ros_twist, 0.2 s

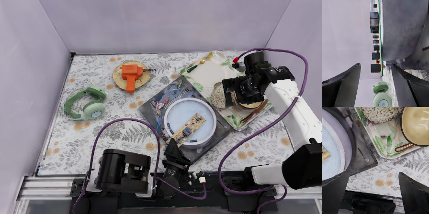R 289 -266 180, 40 6 -91, 15 -99 0, 84. L 147 -10 91, 92 -38 -4, -5 -1 -100, 52. Camera -127 25 847, 51 2 -86, 0 -100 -2

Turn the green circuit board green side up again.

right_twist: {linear: {x: 0.000, y: 0.000, z: 0.000}, angular: {x: 0.00, y: 0.00, z: 0.00}}
right_gripper: {position: 0.084}
left_twist: {linear: {x: -0.003, y: 0.003, z: 0.003}, angular: {x: 0.00, y: 0.00, z: 0.00}}
left_gripper: {position: 0.052}
